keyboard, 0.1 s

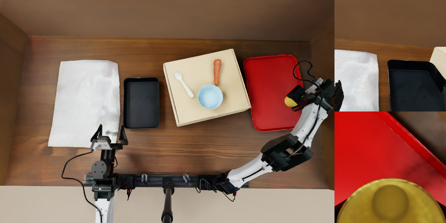R 630 938 246, 30 89 35, 75 1 -66, 74. L -242 872 91, 5 8 100, 99 -12 -4, 95. Camera 1056, 0 98 18, 100 0 0

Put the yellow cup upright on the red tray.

R> d4 f4 s1 x11
